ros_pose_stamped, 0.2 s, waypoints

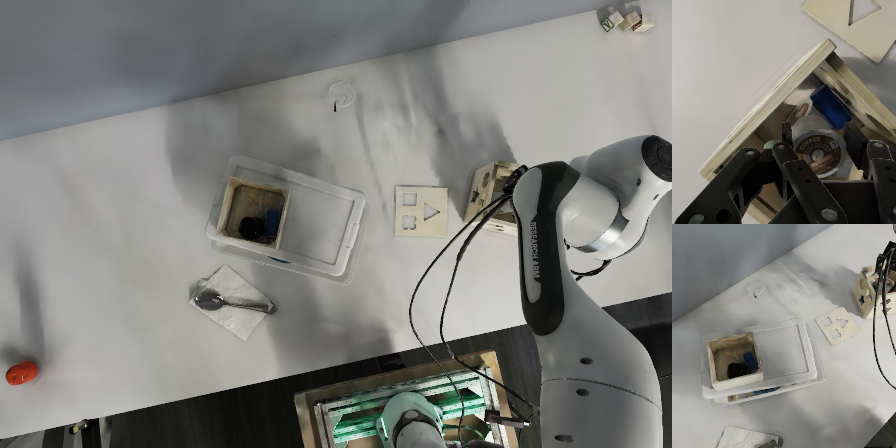R 514 -312 132, -6 14 -99, 94 34 -1, 47. Camera 519 84 963, 4 0 -100, -21 -98 -1
pose: {position: {x: 0.5144, y: -0.3123, z: 0.1317}, orientation: {x: -0.574, y: -0.816, z: -0.041, w: 0.063}}
gripper: {position: 0.0471}

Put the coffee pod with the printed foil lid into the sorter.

pose: {position: {x: 0.5161, y: -0.3080, z: 0.1081}, orientation: {x: -0.573, y: -0.816, z: -0.044, w: 0.065}}
gripper: {position: 0.0075}
